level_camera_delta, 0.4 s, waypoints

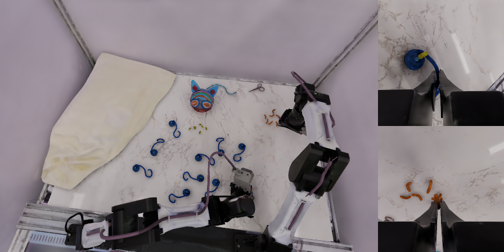R 413 799 398, 20 98 4, -61 15 -78, 5. L 246 825 101, 69 53 49, 72 -53 -44, 5. Camera 864, 1 90 44, 100 -1 0

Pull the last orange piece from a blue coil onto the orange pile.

R532533542507508485495 L501500500500501500495
